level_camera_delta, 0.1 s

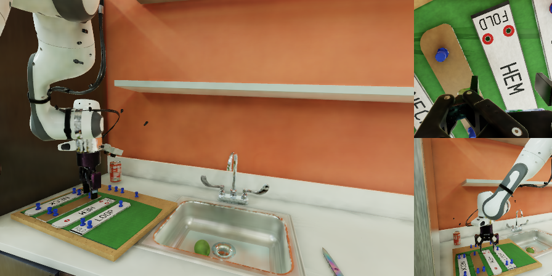R -418 347 710, 1 100 -2, 76 -2 -65, 67. Camera 532, 1 16 99, 100 -5 0

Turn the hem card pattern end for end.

R502496476502472501501
